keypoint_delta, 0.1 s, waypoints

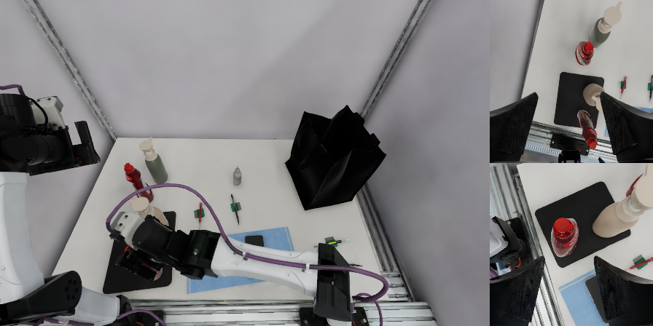R -247 628 193, -79 56 26, 31 0 95, 71. L -418 465 368, -19 70 68, 96 0 28, 86. Camera 842, 2 79 62, 100 -2 0

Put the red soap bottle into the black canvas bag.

R494491497497492504492492496 L500500500500500500500500500
